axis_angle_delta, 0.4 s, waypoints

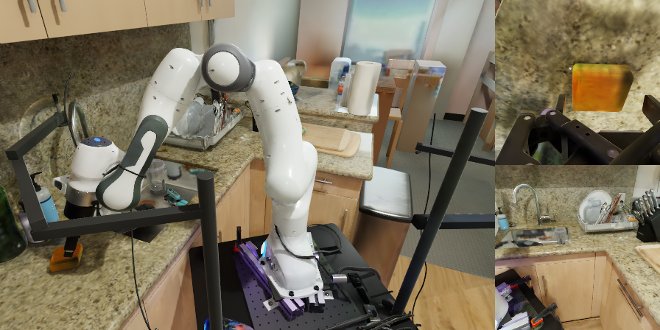R 93 636 211, -3 40 -92, -100 -6 1, 89. Camera -659 302 845, 85 -22 -49, -25 -97 1

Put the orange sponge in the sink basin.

position: -0.1 1.7 -3.5; rotation: -0.90 0.41 0.18 0.1; gripper: 8.9
